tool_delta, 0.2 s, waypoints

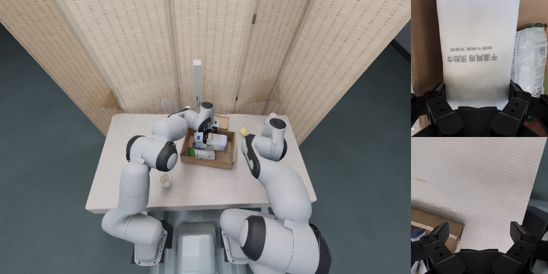R 309 935 459, 0 100 0, 21 0 -98, 85. L 16 1104 701, -1 100 -4, -17 -4 -99, 75. Camera 1197, 1 84 54, 100 -1 0

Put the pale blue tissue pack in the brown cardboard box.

R500500500500500500501 L499500504500501502485
